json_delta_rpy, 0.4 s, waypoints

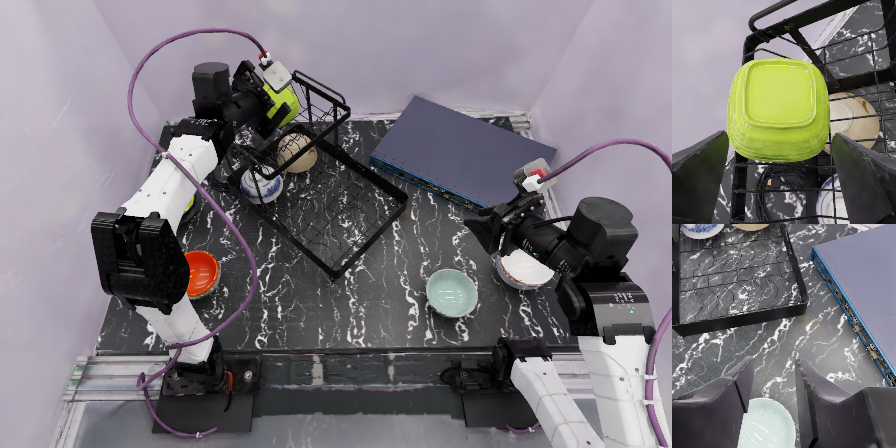R 220 -212 290, 79 55 -27, 57 -82 0, 31. L 531 189 280, 82 -47 -33, -57 -65 -50, 77. Camera -126 25 850, 51 2 -86, 0 -100 -2

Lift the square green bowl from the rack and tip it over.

{"right": {"position": {"x": -0.1, "y": 0.0, "z": -0.3}, "rotation": {"roll": 0.0, "pitch": 0.1, "yaw": 0.0}, "grip": 0.33}, "left": {"position": {"x": 8.4, "y": -15.0, "z": 6.6}, "rotation": {"roll": -0.3, "pitch": -3.4, "yaw": -2.7}}}
